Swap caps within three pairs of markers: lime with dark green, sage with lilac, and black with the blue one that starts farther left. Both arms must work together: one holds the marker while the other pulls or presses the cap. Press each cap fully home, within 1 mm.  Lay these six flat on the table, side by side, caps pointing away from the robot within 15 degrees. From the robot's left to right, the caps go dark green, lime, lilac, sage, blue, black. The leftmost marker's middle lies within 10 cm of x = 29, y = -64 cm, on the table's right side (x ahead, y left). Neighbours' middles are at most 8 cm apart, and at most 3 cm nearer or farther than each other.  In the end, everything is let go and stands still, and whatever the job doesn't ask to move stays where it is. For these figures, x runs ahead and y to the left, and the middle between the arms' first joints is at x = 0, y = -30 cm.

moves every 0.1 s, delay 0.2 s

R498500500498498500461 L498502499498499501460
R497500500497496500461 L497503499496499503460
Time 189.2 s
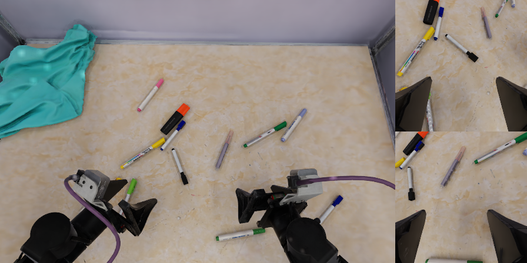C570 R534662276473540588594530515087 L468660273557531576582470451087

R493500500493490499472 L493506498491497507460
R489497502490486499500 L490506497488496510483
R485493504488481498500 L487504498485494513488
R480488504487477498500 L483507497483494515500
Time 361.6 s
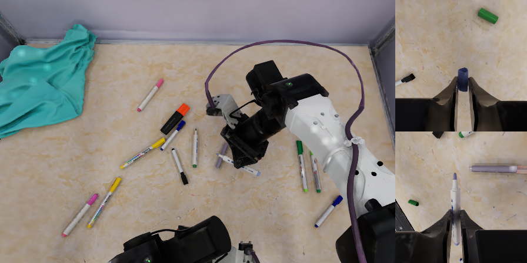C570 R522665290447583482539543582012 L502671245545589511493516402011

L489540482490497504490
L492534488494499502490
L494525492496500501490
L494520493497501501490
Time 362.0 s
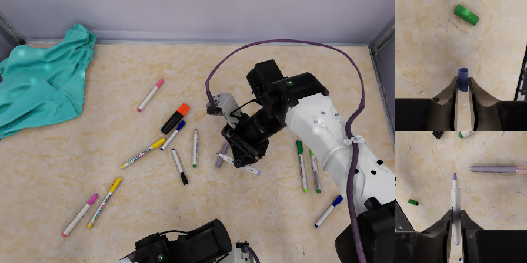C570 R522665290446582482539543582012 L501681239542591502499502400011

L493515493497501501490
L491512493497501502490
L490510493497501503490
L489509493497501504490
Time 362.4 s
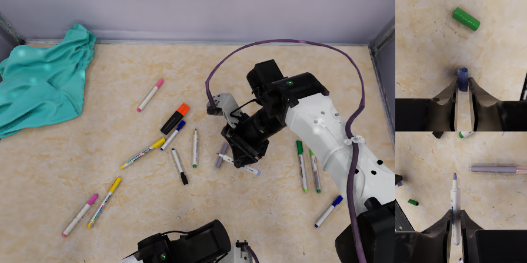C570 R522665290446582482539543582012 L503685239543590502500502400011

L488509492497501504518
L488508492497501504518
L489506493497501504517
L491501495498501503500
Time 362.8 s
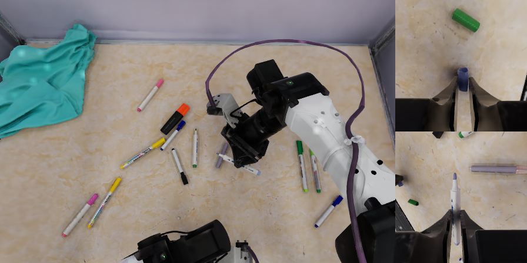C570 R522665290446582482539543582012 L502686239544590501500502400019

L494493497
L495487497
L497473498500499502500
L499459499500497501500
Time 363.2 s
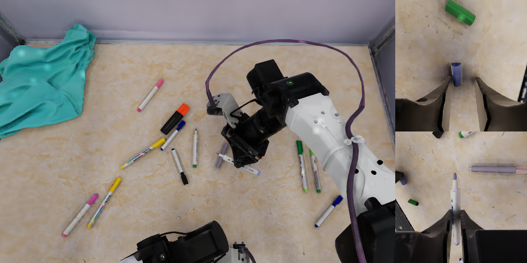C570 R522665290446582482539543582012 L501687238542591500499500400028

L507449501501491499506
L512444503502485498506
L513454504502478499505
L511465504502473501500
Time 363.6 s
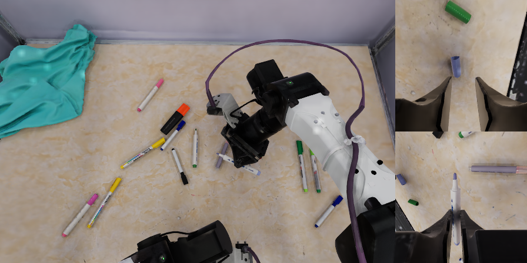C570 R522665290446582482539543582012 L502679237541591499503498400032

L509477505502470502500
L511483506502468502500
L513490508502467502500
L514494509502466503500
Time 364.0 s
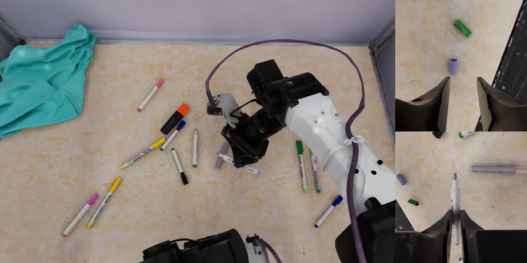C570 R522665290446582482539543582012 L507670236541591507523497403034

L514496510503466503500
L514495510504466502500
L514497510504466501500
L513500511504466501500
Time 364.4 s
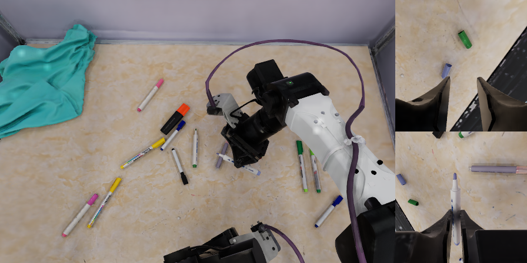C570 R522665290446582482539543582012 L513670236536592517550497413034

L508499511505474501500
L506501511505478502500
L504501510505482501500
L506500510505484501500
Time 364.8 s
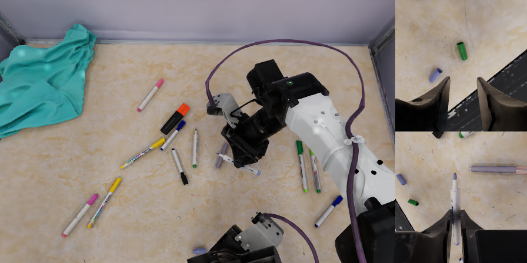C570 R522665290446582482539543582012 L518672236529592525571497430034

L505501510505486501500
L504499509506488501500
L503498509506489501500
L503498509506490501500
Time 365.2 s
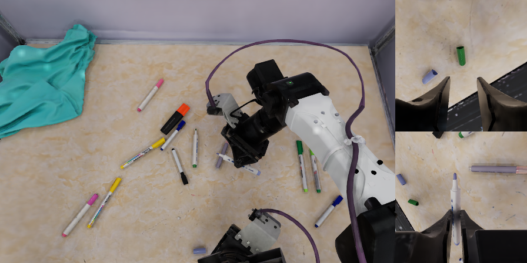C570 R522665290446582482539543582012 L519675236524593528580498440034

L504499510506491501500
L502498510506493501500
L500496510506495501500
L500493509506496501500
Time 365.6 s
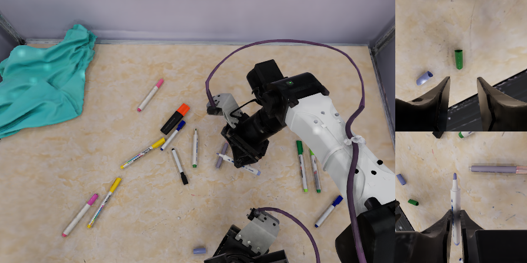C570 R522665290446582482539543582012 L521677236522593530584498446034

L500492509506497501500
L500492509506498501500
L500492509506498501500
L500493508505499501500
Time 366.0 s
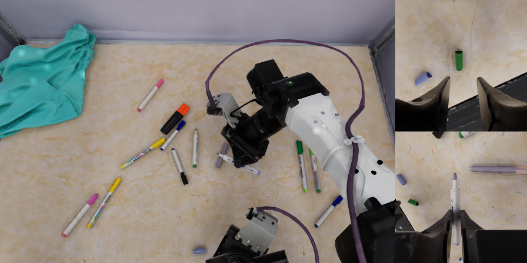C570 R522665290446582482539543582012 L521677237521593531585498448034

L499496506503499501500
L498498503
L498500501
hold
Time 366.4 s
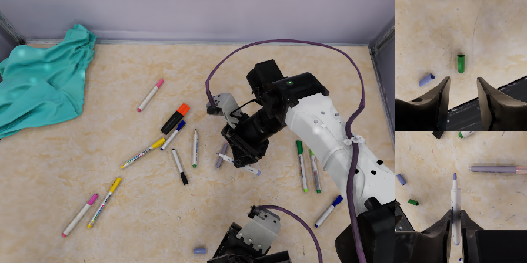C570 R522665290446582482539543582012 L521675238521591535586500449034

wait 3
L500504500
L500508500
L500516500
L499523500500501500500
L497524500
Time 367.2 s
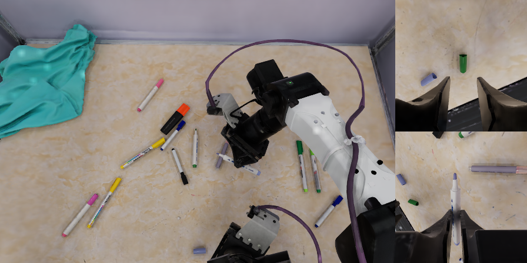C570 R522665290446582482539543582012 L521675239520591536586501449034

L496524500
L498521500
L499519501
L497518500
